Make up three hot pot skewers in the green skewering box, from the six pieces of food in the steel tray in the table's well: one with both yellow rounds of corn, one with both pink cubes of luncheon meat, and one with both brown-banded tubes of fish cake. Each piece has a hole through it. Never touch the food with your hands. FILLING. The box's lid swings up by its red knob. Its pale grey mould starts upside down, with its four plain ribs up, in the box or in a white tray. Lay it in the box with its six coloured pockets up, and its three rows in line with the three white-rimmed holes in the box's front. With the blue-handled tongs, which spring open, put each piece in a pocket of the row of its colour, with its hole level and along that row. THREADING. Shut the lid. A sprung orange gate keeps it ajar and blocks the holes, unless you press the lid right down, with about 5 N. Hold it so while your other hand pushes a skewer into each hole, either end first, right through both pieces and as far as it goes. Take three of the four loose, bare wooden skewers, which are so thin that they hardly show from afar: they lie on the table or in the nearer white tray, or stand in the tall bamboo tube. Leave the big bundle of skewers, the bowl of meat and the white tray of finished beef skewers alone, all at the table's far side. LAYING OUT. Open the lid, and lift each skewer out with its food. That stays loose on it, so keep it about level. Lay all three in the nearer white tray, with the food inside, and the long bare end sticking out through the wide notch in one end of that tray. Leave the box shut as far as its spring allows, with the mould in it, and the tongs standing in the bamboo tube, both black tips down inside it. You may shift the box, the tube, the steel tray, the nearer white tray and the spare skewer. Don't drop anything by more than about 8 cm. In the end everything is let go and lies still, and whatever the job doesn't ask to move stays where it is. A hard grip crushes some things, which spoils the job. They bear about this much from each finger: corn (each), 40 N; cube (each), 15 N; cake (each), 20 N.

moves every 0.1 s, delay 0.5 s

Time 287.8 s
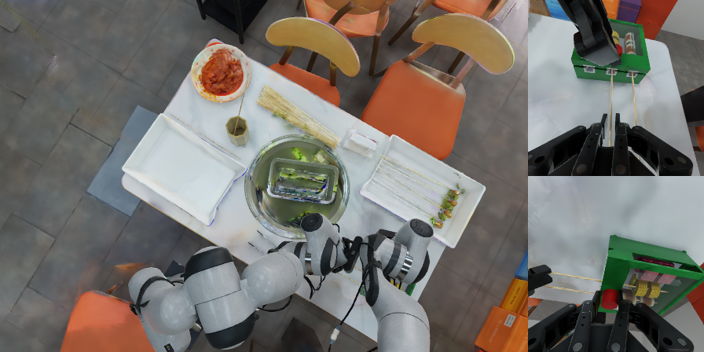C582 R603851207488586451597500477033e565713163 L578858219544580459454481413017e478718214

R500516496 L435456517507509510500
R500516496 L427461520510512513500
R500516496 L424465521511513514500
R500516496 L427467526511513515500
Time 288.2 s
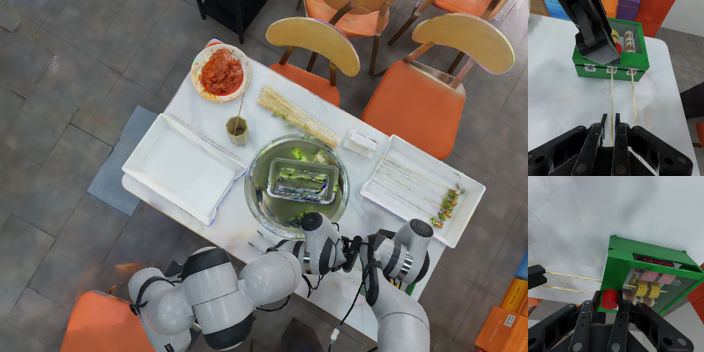C582 R603851207488586451597500477033e565713163 L575855222542582461453483414017e474715212

R500516496 L431469530511513515500
R500516496 L436469536512513515500
R500516496 L439470540512513514500
R500516496 L443471543512513514500
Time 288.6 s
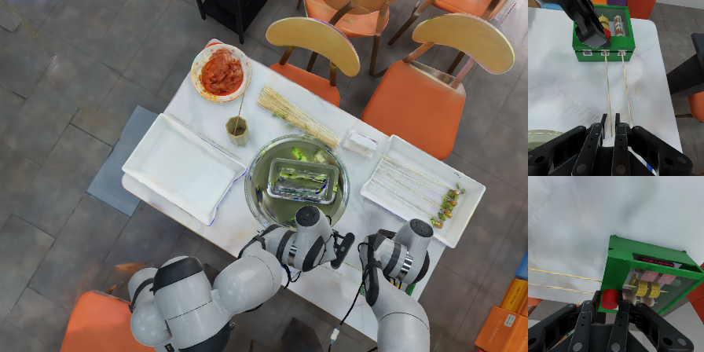C582 R603851207488586451597500477033e565713163 L559845229530589465444487418017e463708209

R500516496 L446471546512513514500
R500516496 L450472550512512514500
R500516496 L454471554512512514500
R500516496 L459471558511512514500
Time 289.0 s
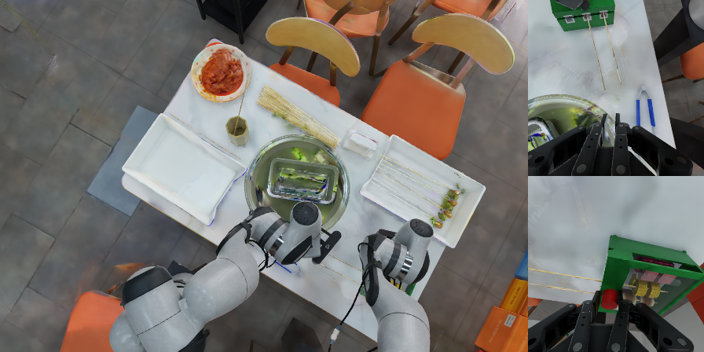C582 R603851207488586451597500477033e565713163 L536836242507597478432489428017e449702204

R500516496 L463471562511512514500
R500516496 L467472565511513513500
R500516496 L470473567510513513500
R500516496 L473474568510513513500
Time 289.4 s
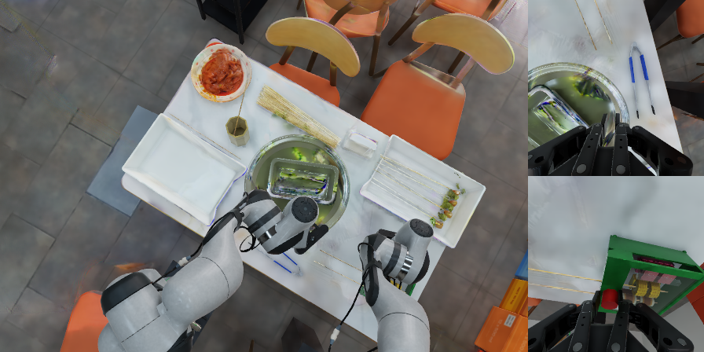C582 R603851207488586451597500477033e565713163 L522831255493599491424488437017e443701203

R500516496 L475476570509513513500
R500516496 L478478573509512513500
R500516496 L480481575509512514500
R500516496 L483483577509511514500
